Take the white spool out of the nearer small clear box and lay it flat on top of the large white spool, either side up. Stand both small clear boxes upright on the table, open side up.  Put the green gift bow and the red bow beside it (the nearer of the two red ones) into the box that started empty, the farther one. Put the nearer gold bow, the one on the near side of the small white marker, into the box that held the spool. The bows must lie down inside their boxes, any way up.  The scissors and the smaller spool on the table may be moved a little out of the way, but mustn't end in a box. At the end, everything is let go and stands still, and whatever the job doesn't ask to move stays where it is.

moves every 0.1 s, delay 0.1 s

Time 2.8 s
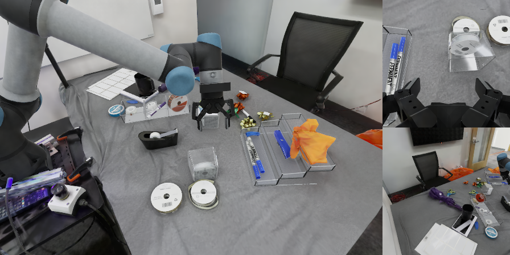C542 R512623377503588453400498492085

hold
hold
hold
hold
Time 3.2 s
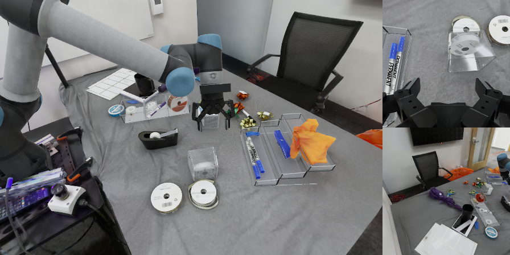C542 R512624377502588453400498492085

hold
R500507493500501499500
R501523478500503499500
R501531470499504500500
R500528473499504500500
R499521480
R498513488
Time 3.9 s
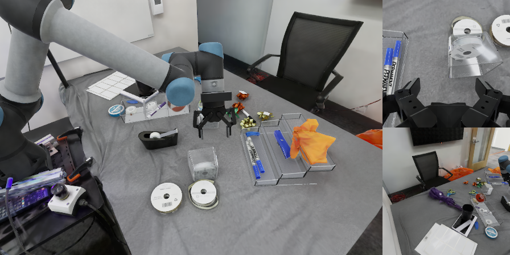C542 R513629371502588453400499495085

R498507494
R498504497
R498502498
hold
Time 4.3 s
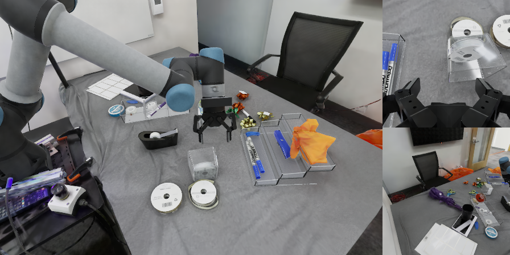C542 R513631369501588452400499495085

hold
hold
hold
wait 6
R498502501501499500460
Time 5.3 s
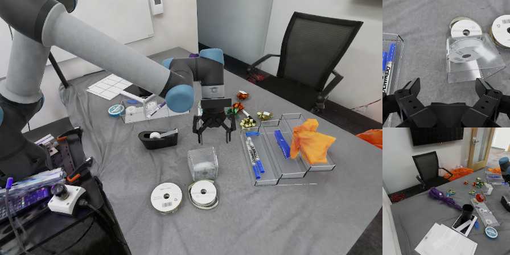C542 R512631369501588452400498496085

R495505500501499500460
R495510497500499500460
R496514494
R498517491500499500466
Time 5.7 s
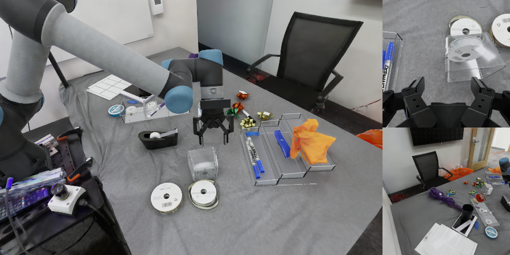C542 R511633369501588453400498495058

R499520489500500500479
R499523487500500500492
R499523488500500500493
R499520490
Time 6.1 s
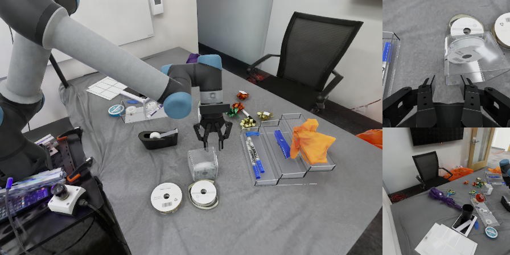C542 R511637367502588453400499494038

R499517492
R499514493
R499512494
R499509496500500501462
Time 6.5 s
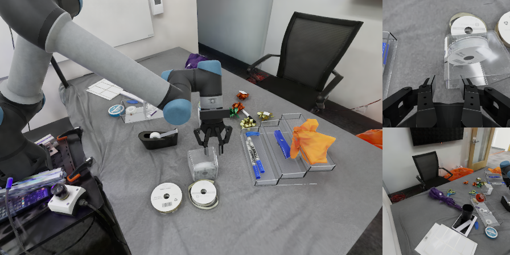C542 R511639365502588453400499494038

R499507497500500501462
R499506498500500501462
R499505498
R499505498500500500475
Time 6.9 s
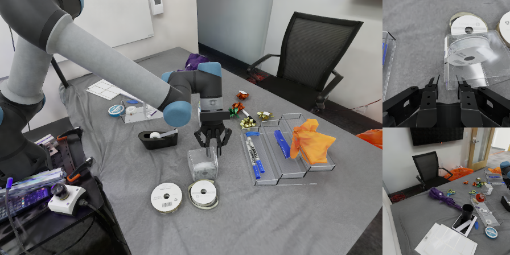C542 R511640365502588453400499494007

R499504498500500500488
R499503499
R499503499
R498503499
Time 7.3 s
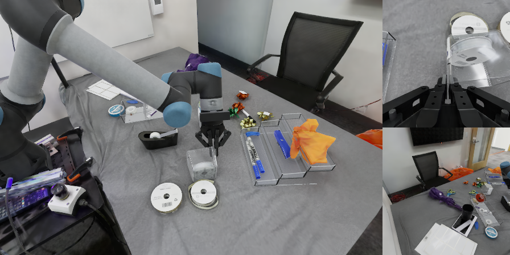C542 R511641365502588453400499494003

R498503499
R498503499
R498503499
R498503499
R498500503494500500497
R497497506487500499497
R496496510480500497497
R496494513475500496497
R497495514475500496497
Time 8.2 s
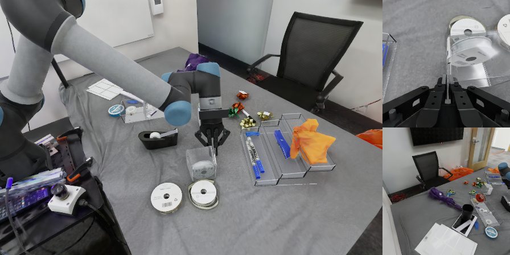C542 R511640366503582443400500494003

R498496514476500495497
R499497513478500496497
R499498513480500496497
R500498512480500496497
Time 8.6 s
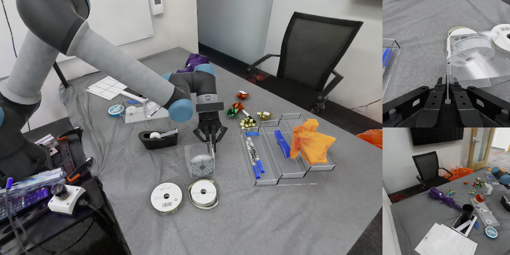C542 R510640368505569428400501494003

R500498512481500496497
R500498510485500497497
R500498508490499497497
R501498506494499498497
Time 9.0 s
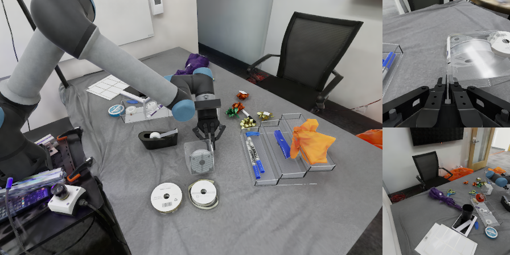C542 R510640371507557418400503494003

R501498504497499499497
R502498497
R503497491
R504497485
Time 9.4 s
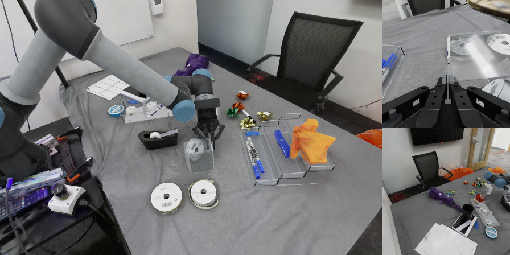C542 R510640371507556417400504494003

R504497480
R504498477
R504498476
R504498477
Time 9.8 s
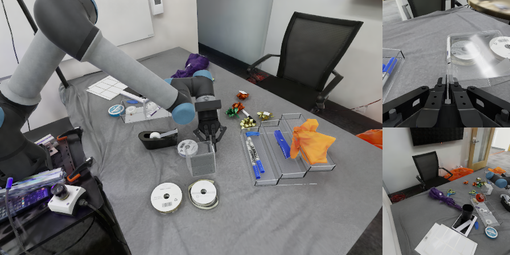C542 R511639366508556417400504493003

R504497478
R503498481501500500497
R502493484505500501497
R502488487509500501497
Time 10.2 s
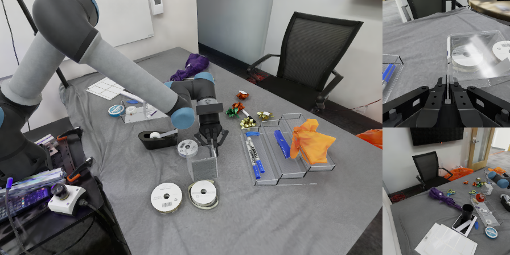C542 R512639361507556418400503493003

R502483489513500502497
R502479490515500502497
R502479493520500503497
R501480495524500504497
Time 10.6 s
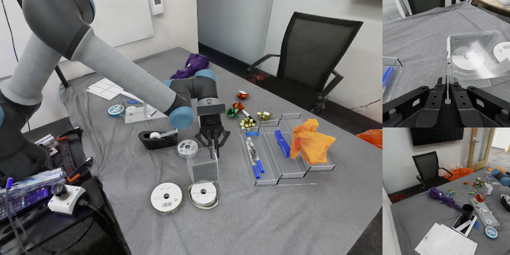C542 R512636359506566425400502494003

R500483498528500505497
R500485500531500505497
R500486501533500505497
R500486502533501505497
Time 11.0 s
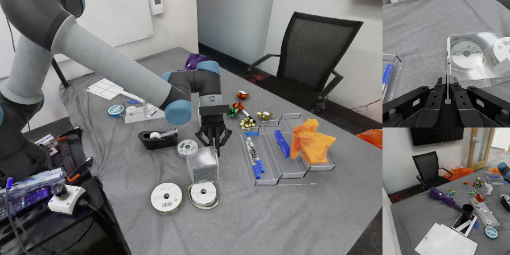C542 R512634358503581441400499494003

R501488502526501503497
R501489502518500502497
R502491501510500500497
R502492500505500500497
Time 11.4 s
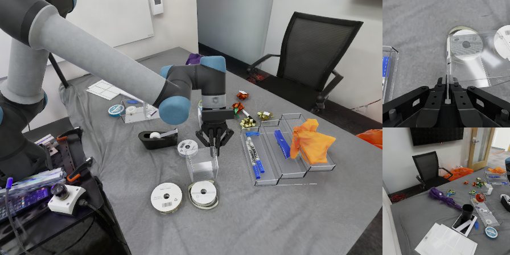C542 R511633359499591459400497494003

R502493500
R502493500
R502494500
R501495500
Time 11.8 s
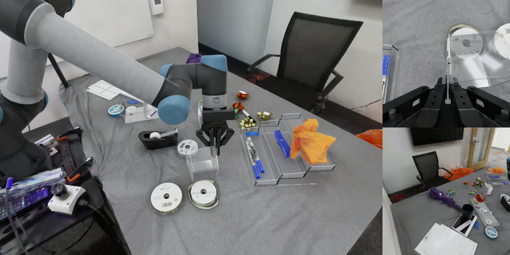C542 R512632359499592461400497494003

R501497500
hold
hold
hold
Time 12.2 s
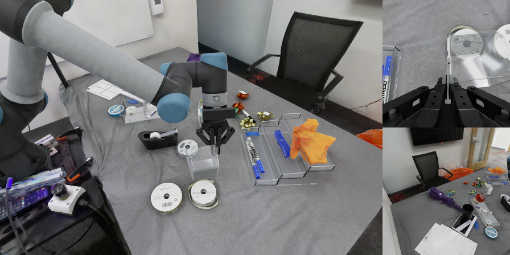C542 R512630359500592461400497494003

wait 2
R503500501508500501497
R507498503515500503497
R511496504523500504497
R514493505527500505497
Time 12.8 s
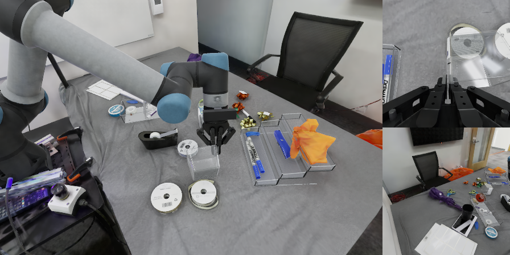C542 R513631359499594467400496494003

R515492505530500505497
R516491506531500505497
R516493506532500505497
R516494506532500506497
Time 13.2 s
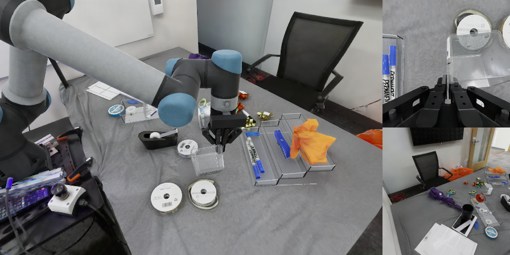C542 R517628361494600495400494493003

R515496506532500506497
R515498506532500506497
R515499506532500506497
R516501505532500506497
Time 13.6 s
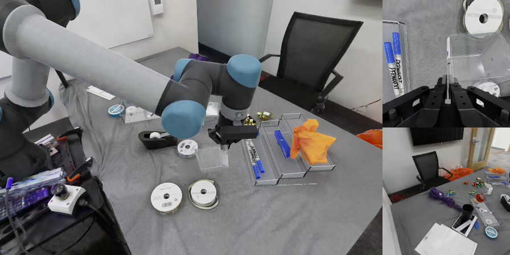C542 R521626362491598518401492491003

R512502504525500505497
R512503504524500505497
R511504503523500504497
R509504503520500504497
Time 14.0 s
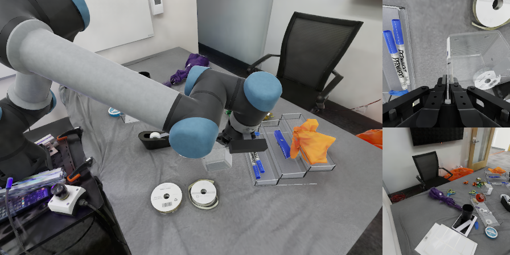C542 R524626363486590541401490488003

R509505503520500504497
R509506503519501504497
R509506503518501504497
R508506502516501503497
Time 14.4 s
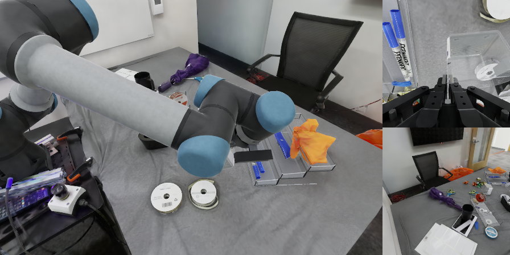C542 R526626364484584553401490487003

R507506502515500503497
R506506502514500503497
R506506502513500503497
R505506502512500502497
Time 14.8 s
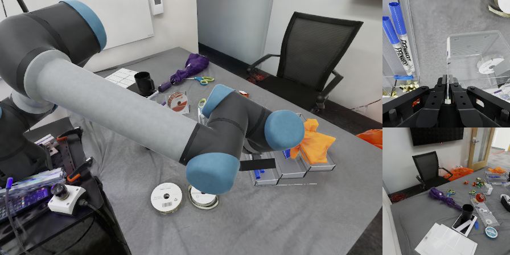C542 R528627364483576562402489486003

R505506501511500502497
R504506501510500502497
R504506501508500502497
R503506501507501502497
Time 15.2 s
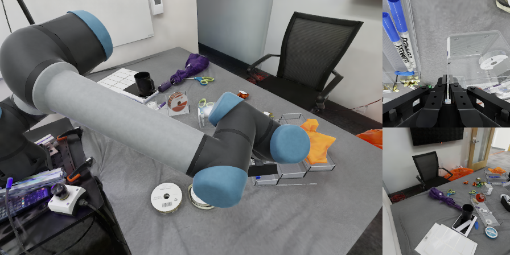C542 R529627365482571568402489485003

R503505501507501502497
R503505501507501502497
R503505501507500502497
R503505501508500502497
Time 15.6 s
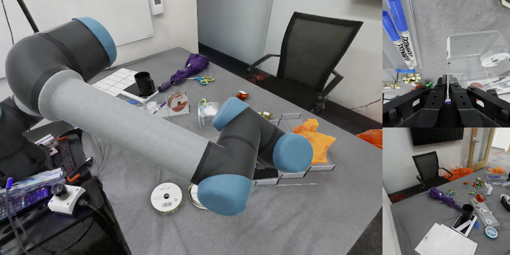C542 R530628365481566573402489484003

R503506501508500502497
R503506501508500501497
R503506501507500501497
R503506500507500501497
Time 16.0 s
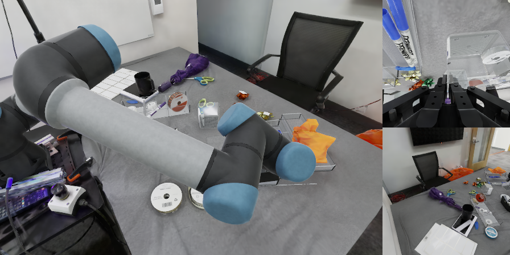C542 R531628365480562576402489484003

R503505500506500502497
R502505500505501502497
R501504500503501501497
R501504500
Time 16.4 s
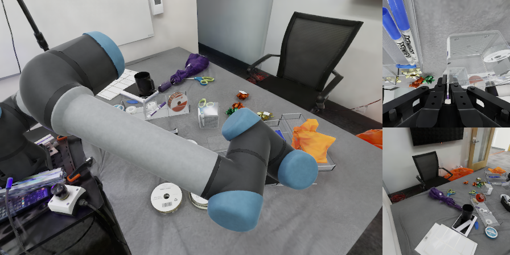C542 R531629365480559579402489483003

R500504500
R500504500
R499504500
R499504500
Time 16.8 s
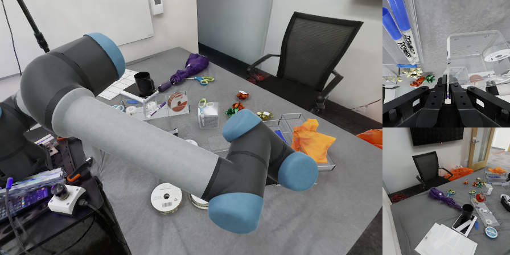C542 R532629365480558579402489484003

R499503500
hold
hold
hold
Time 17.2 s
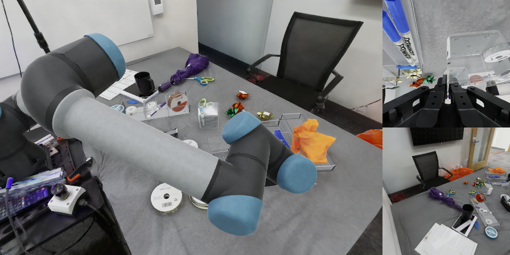C542 R531630365480558579402489484003

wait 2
R500505500501500500497
R500511500
R500517499502500500497
R501521499
R501518499
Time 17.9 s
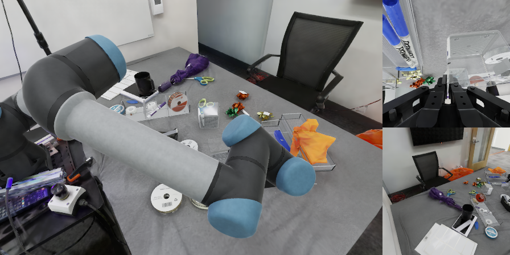C542 R531633365480557580402489484003

R501516500
R501513500
R501509500501500500532
R500506500501500500532
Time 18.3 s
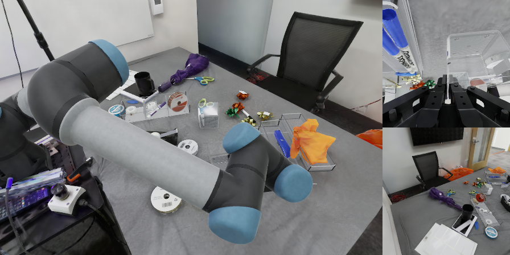C542 R531636365480556580402489484003

R500504500500500500532
R500503499500500500532
R500502499500500500520
R500501499500500501507
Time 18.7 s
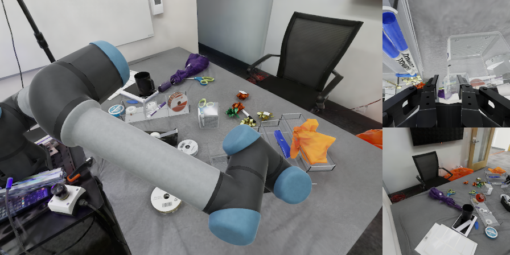C542 R531637365480556580402489484035

hold
hold
hold
hold
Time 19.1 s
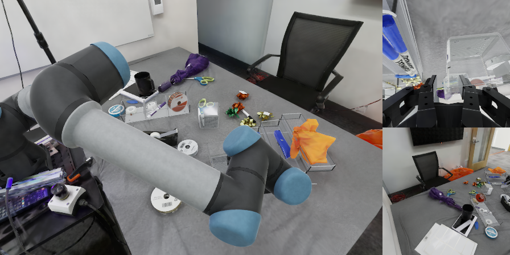C542 R531637365480556581402488483035

hold
hold
hold
R500494501499502500520
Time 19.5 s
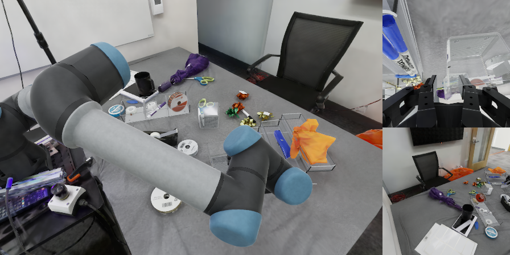C542 R531637365480556580402488484035

R500488501498504501520
R500482501497507502520
R501477500497508503520
R501478500497507503508
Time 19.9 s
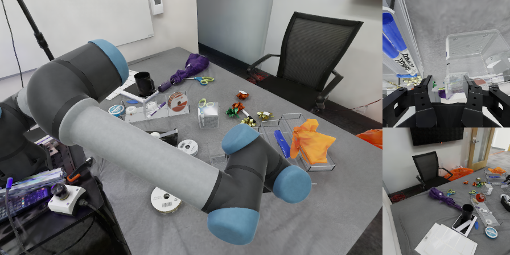C542 R531635365482557580402487487055

R501478500496512505508
R501478500494517507508
R501477500492521509516
R501477500490524510515
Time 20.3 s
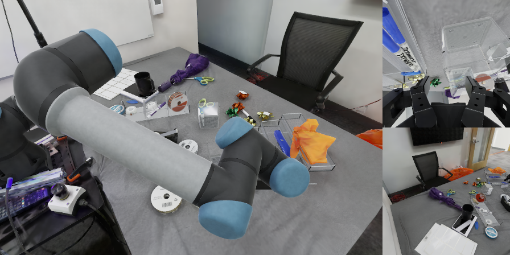C542 R532630365489560579402480501062

R501477500490526510516
R501477500489527511515
R501476500489527511515
R501476500489527511515
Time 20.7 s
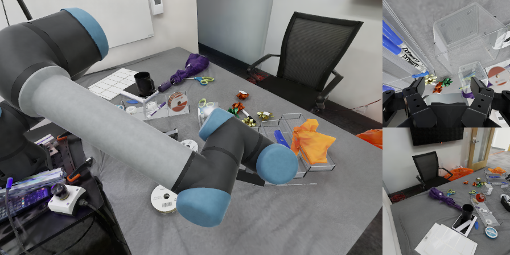C542 R532626365498565576406473521077

R500481500492521508508
R500486501495514505507
R499490502497508503500
R499493502498504501500
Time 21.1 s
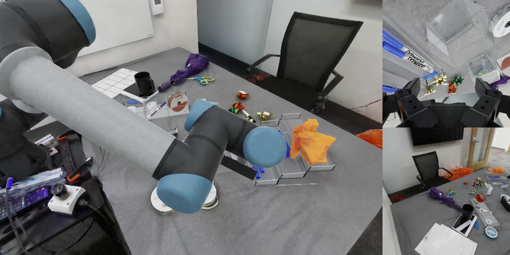C542 R532623365506570571413468539085

R499495502
R499496502
R500497502
R500498502
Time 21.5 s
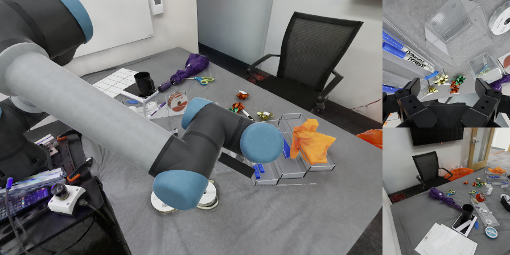C542 R532622365507571570414468540084

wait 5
R499501500
R498501501500501502500
R496502503498503505500
R492503506497505508500
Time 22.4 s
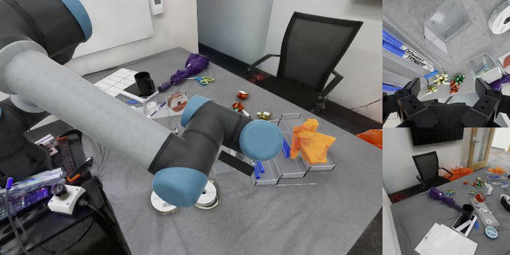C542 R532621365506571570414468540084

R489504509495507511500
R486505512493510513500
R483505514491512515500
R480506516489515517500
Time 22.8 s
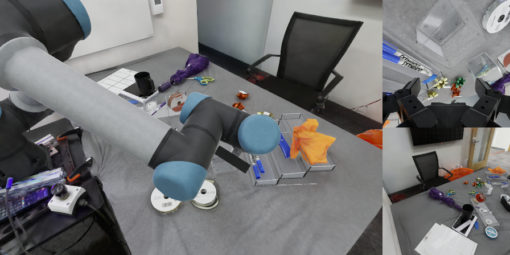C542 R529623368504575566420462547084

R477506517488517519500
R475506517486520520500
R473506518485522520500
R471506517484524520500
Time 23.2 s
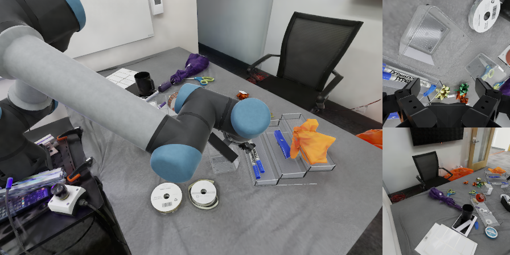C542 R524624372500581558435456562084

R470505517482526520500
R469505516481528519500
R468504515481530518500
R468503514480532517500
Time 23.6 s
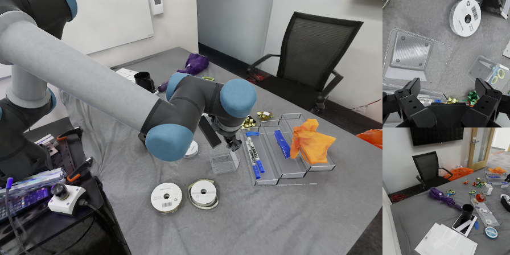C542 R517626376497589546458457580084

R468502512480533515500
R468501511480534513500
R469500510480534511500
R470499508480534509500
